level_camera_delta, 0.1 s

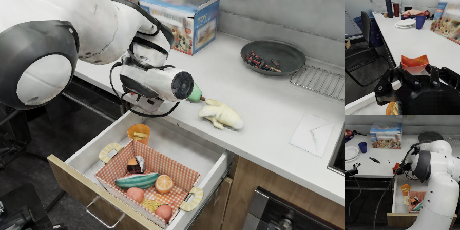R -123 574 822, -43 50 75, 87 0 50, 70. Camera 811, 0 66 75, 100 0 0

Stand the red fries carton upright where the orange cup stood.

R500500500500500500466
